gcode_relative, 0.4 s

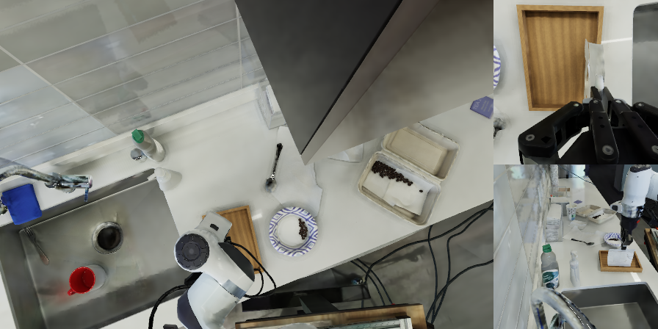R 361 348 148, 0 -2 -100, -13 99 -2, 9. Camera 385 239 1285, 17 -1 -99, -10 -100 0

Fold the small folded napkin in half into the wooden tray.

G91 G1 X4.2 Y-32.5 Z-26.7 A0.0 B0.0 C-0.1 S0.4
